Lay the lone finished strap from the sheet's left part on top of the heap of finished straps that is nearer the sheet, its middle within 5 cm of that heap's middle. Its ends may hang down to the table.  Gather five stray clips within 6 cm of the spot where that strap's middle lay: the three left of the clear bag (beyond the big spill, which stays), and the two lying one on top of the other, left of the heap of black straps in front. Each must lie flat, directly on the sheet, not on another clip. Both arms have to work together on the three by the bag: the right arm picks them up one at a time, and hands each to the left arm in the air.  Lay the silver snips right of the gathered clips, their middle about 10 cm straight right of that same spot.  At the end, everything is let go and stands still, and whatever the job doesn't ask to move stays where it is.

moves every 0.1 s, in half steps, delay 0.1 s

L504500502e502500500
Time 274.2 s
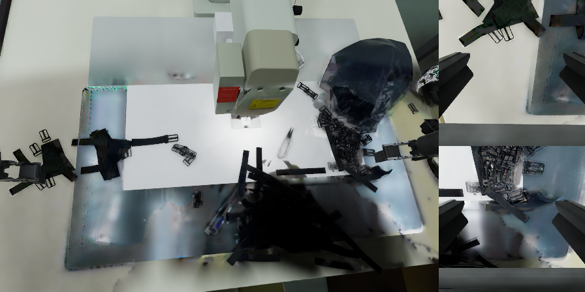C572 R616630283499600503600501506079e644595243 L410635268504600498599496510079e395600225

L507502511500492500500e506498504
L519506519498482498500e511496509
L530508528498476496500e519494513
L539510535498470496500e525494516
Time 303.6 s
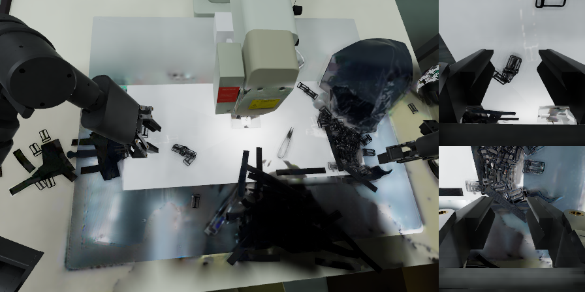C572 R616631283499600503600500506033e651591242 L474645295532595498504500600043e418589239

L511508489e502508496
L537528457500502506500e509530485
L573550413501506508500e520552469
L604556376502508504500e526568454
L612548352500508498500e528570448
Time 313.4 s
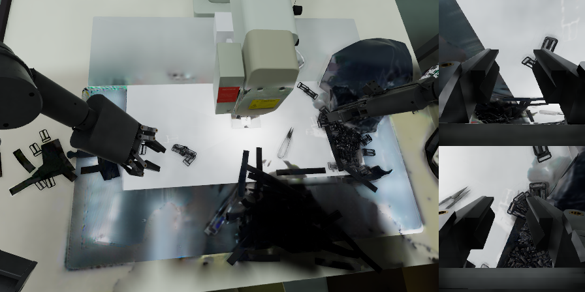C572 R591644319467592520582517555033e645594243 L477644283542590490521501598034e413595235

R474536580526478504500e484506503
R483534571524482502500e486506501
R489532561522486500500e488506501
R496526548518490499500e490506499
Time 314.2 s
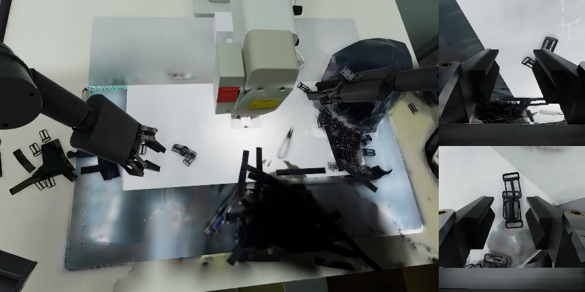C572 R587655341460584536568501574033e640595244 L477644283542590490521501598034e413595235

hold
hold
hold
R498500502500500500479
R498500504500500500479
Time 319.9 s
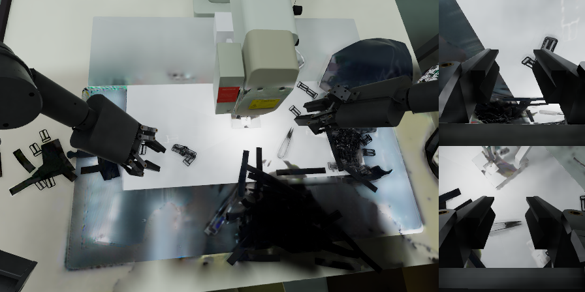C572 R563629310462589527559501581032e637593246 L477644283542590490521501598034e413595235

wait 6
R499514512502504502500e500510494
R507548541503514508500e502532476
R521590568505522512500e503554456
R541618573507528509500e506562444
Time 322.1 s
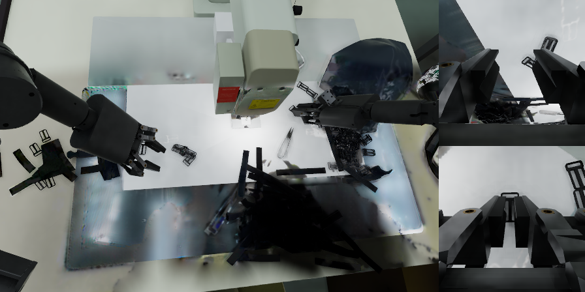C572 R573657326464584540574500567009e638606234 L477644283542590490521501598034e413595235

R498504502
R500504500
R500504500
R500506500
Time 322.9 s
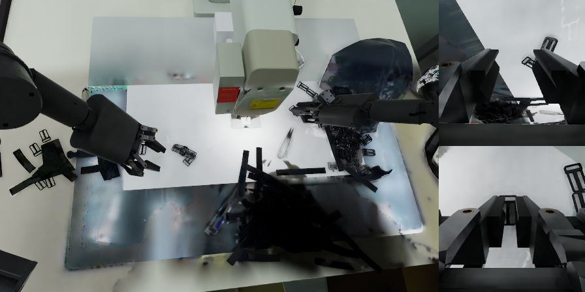C572 R573657327463584540574500567010e638606234 L477644283542590490521501598034e413595235

R500506500
R500506500
R500504500
R500500500
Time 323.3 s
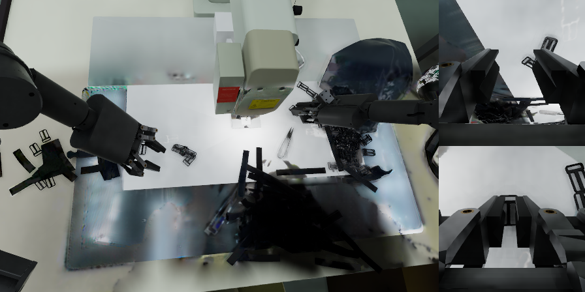C572 R573658327463584540574500567010e638607234 L477644283542590490521501598034e413595235

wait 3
R500502500
R500504500
R500502500500500500495
R500502500500500500495
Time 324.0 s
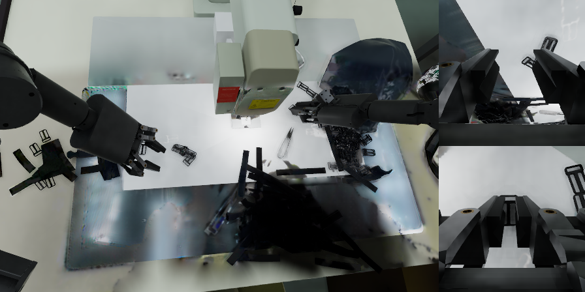C572 R572658328463584541574500567010e638607234 L477644283542590490521501598034e413595235

R500502500500500500495
hold
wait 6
R500490498
R498478496
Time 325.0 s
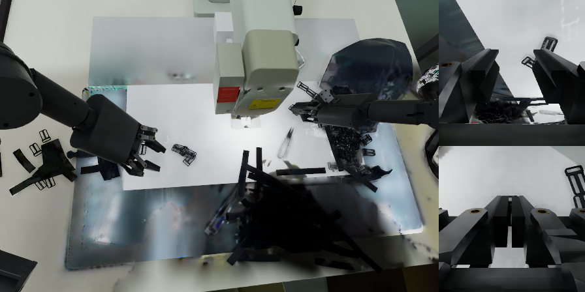C572 R572658327463584541574500567003e638606234 L477644283542590490521501598034e413595235

R482460475498492498500
R465448453496486496500
R455442436494482496500
R448442426494480494500
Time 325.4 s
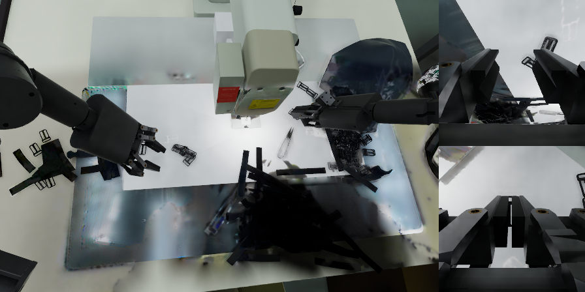C572 R568651320463586536569500572003e637604236 L477644283542590490521501598034e413595235

R444440423494480494500
R446440426494478494500
R446440426496478494500
R446440424496480494500
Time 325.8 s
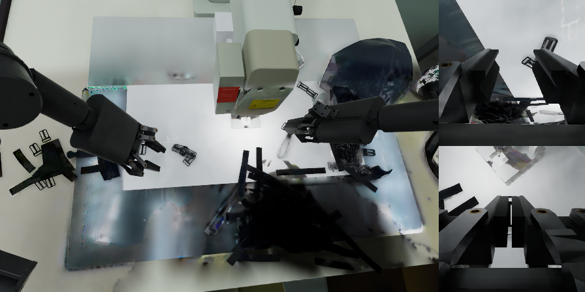C572 R557638304462589526558501582003e633600242 L477644283542590490521501598034e413595235

R444442423497478492500
R444442423497478492500
R456452440496484494500
R467464457498488496500
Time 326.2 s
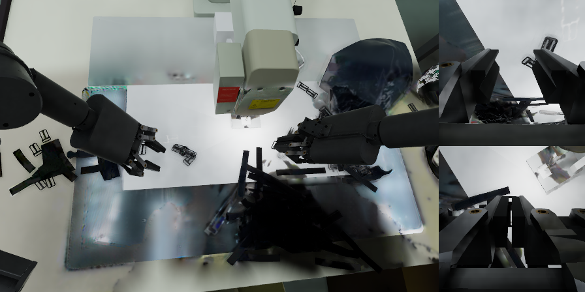C572 R545626288464592518545500589003e624594248 L477644283542590490521501598034e413595235

R484482479500494498500
R494494494
hold
hold
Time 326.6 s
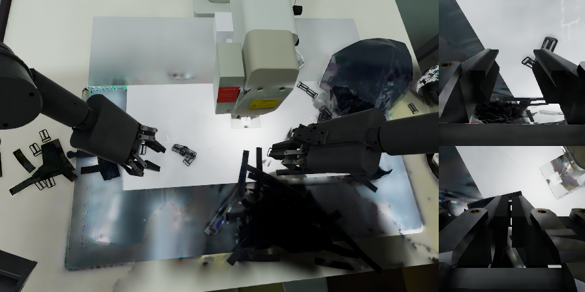C572 R542623284464592516541500591003e618592250 L477644283542590490521501598034e413595235

R472506502500498504500e486504497
R405522509499490512500e451514490
R333542509498484520500e407524479
R292560498502480520500e382524465
R289566484507478517500e379518459
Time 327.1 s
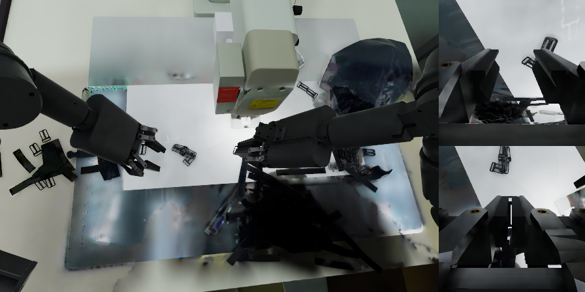C572 R518629286455588513533504594003e607594247 L477644283542590490521501598034e413595235

R324556472509480511500e397510458
R388534475508488507500e432504471
R455512488502494502500e475502488
R490502497
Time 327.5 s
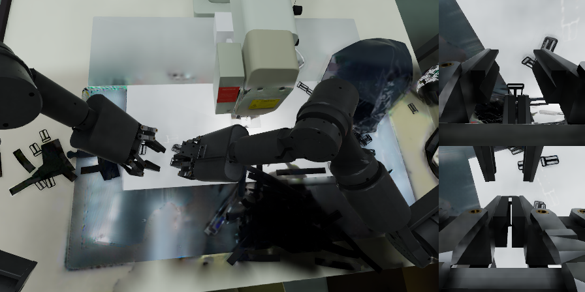C572 R487639281447584511521501598003e589597240 L477644283542590490521501598034e413595235

hold
hold
hold
L514504497498500494500e502508494
L539510489496500480500e503522484
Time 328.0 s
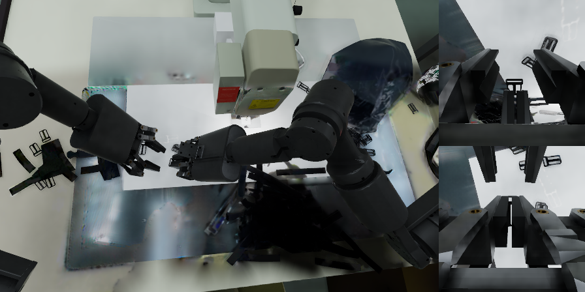C572 R487640281447584510521501598003e588597240 L477643283543590490521501598034e413595234

L543510489496500478500e504526480
L521506494497500490500e503514490
L504502498
L500500498
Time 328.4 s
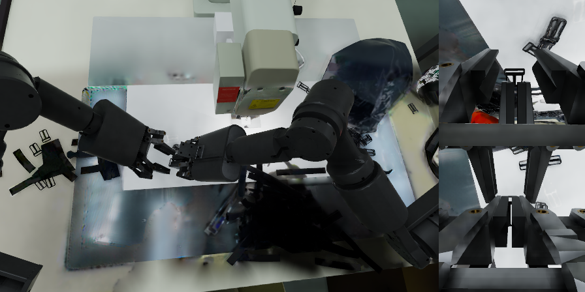C572 R487640281447584510521501598003e588597240 L483645282552585488521501598034e414598232

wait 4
L500500500500500500495
L500500500500500500495
L500500500500500500494
L500500500500500500494
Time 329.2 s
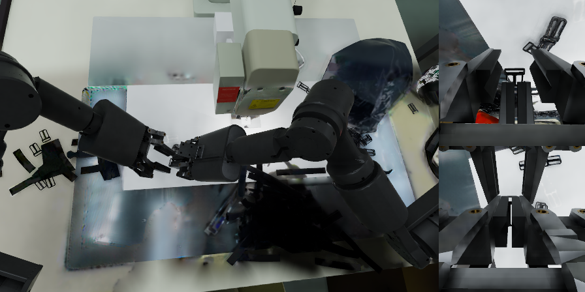C572 R487640281447584510521501598003e588597240 L483645282552585488521501598029e414598232

L500500500500500500495
L500500500500500500494
L500500500500500500494
L500500502500500500495
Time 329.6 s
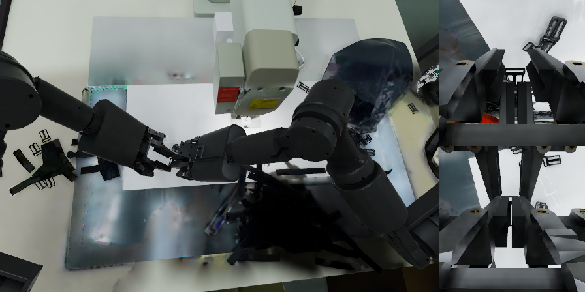C572 R487640281447584510521501598003e588597240 L483645282552585488521501598021e414598232

L500500500500500500494
L500500500500500500495
L500500500500500500495
L500500500500500500507
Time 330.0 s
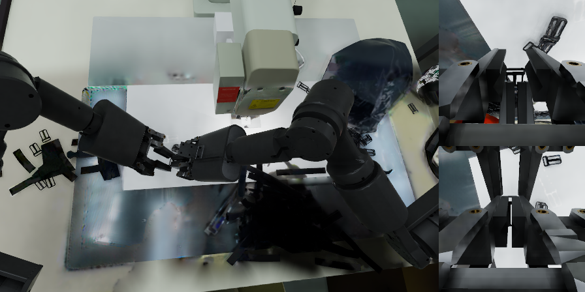C572 R487640281447584510521501598003e588597240 L483645282552585488521501598019e414598232

hold
hold
hold
R500500500500500500531
R500500500500500500531
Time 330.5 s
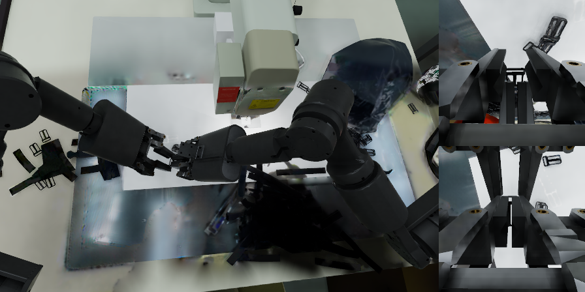C572 R487640281447584510521501598006e588597240 L483645281552585488521501598019e414598232

R500502500500500500523
R500500500500502500506
hold
hold
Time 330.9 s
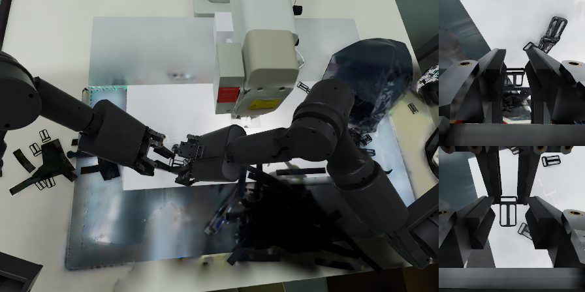C572 R487640281447584511521501598032e588597240 L483645281552585488521501598019e414598232

hold
R508492499
R514482497
R538468499
R556454498
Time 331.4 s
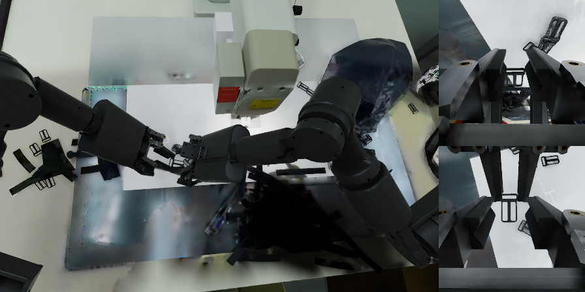C572 R490637281447584511521501598032e590596241 L483645281552585488521501598019e414598232

R578448506e562494529
R592444507e570490529
R598442510502500500500
R596442509
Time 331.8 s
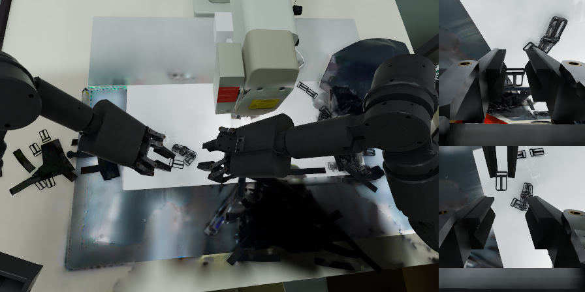C572 R506625281447584511521501598032e601595246 L483645281552585488521501598019e414598232

R596442509
R596442509
R596442507
R596442507
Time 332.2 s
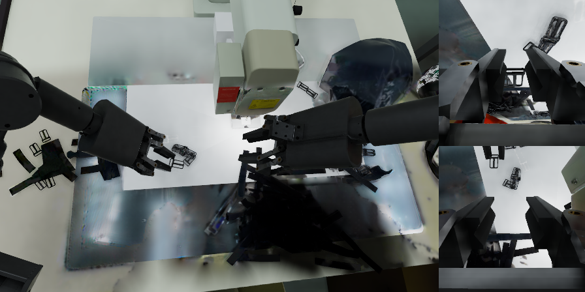C572 R526613283447584511521500598032e614591250 L483645281552585488521501598019e414598232

R594442509
R594442509
R576454506
R556468504
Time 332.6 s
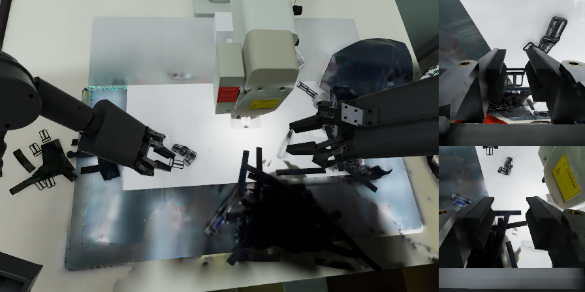C572 R545601285447584511522501598032e624586253 L483645281552585488521501598019e414598232

R528484502
R508496503
hold
hold
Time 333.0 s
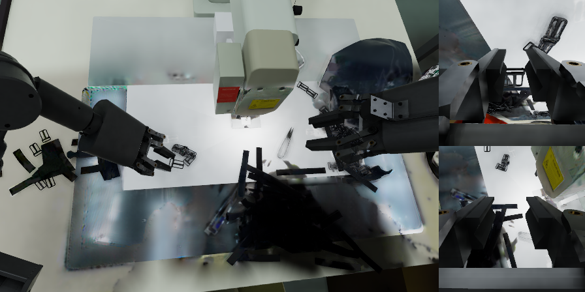C572 R551598285447584512522500598032e628584254 L483645281552585488521501598019e414598233

L499504508500498500500e500500500
L496510528500494502500e503490508
L490520549502492506500e507476519
L481526567501488510500e510464527
L470532576501486512500e512456531
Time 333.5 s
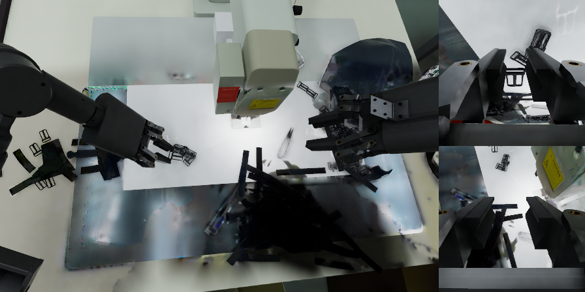C572 R551598285447584512522500598032e628584254 L482648289550586490516502599019e415595235

L464532577503486512500e514452531
L458530573503488514500e514450529
L457526561503490514500e514452525
L462518545503490510500e509464519
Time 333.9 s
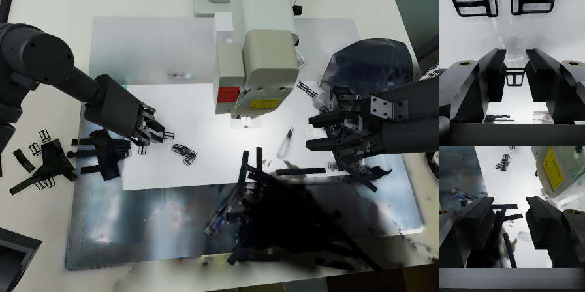C572 R551598285447584512522500598032e628584254 L474656304542591496507502600019e417586240

L474512528502494506500e505478510
L489504511e506488506
hold
hold
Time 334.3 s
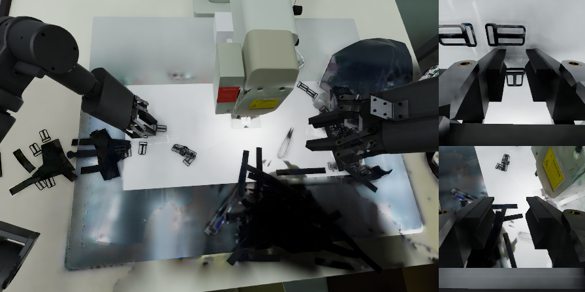C572 R551598285447584512522500598032e628584254 L469658308538592498504501600019e418582243

hold
hold
L500500500500500500514
L500500500500500500510
L502500500500500500507
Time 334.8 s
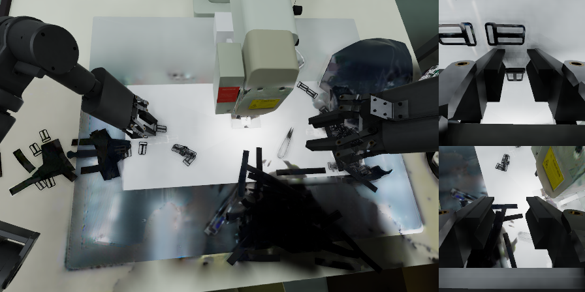C572 R551598285447584512522500598032e628584254 L469658308538592498504501600025e418582243

hold
hold
hold
L500492498
L500484496
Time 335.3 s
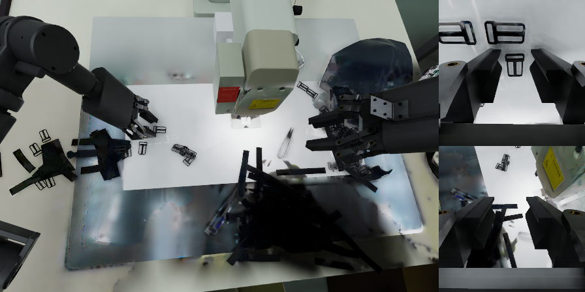C572 R551598285447584512522500598032e628584254 L470658308538592498504501600029e418582242

L508468477
L511456457
L517454437500502500505
L520454427500502500505
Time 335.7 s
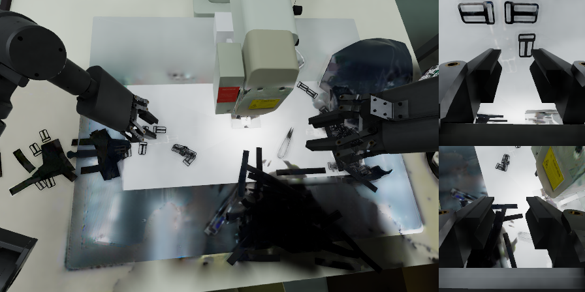C572 R551598285447584512522500598032e628584254 L472649303538592499503500600029e416586240

L514466443500500500506
L509478463e489512491
L505490482e490502499
L502498494
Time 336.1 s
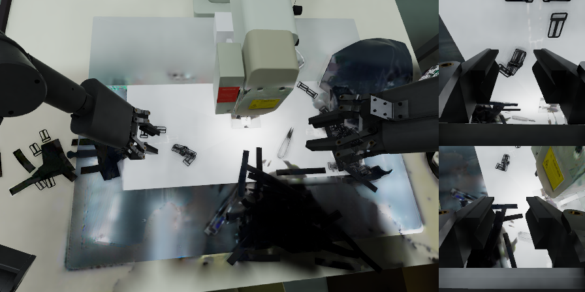C572 R551598285447584512522500598032e628584254 L474642293539592499503500600034e414592237

hold
hold
L505502482498512498500e498502498
L516506449499530492500e495514490
L517506441499532490500e493518487
